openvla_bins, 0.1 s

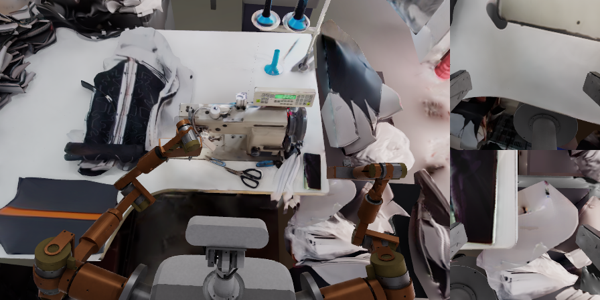R 464 101 1208, 0 13 99, 100 5 -1, 84. L -191 35 1228, -20 41 89, 97 -6 25, 84. Camera 1235, 2 -42 -91

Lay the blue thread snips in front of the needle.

128 128 128 128 128 128 252 145 132 129 134 118 123 255
